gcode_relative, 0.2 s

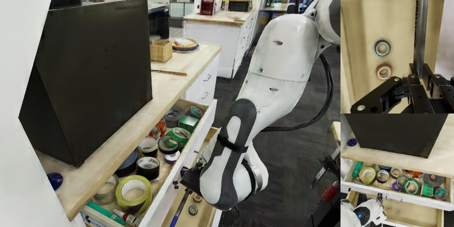R 565 55 -179, 34 -1 -94, 94 -1 34, 15. Camera 446 483 467, 35 -75 -57, -91 -42 0

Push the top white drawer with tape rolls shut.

G91 G1 X11.2 Y0.3 Z0.1 A0.0 B0.0 C0.0 S0.4
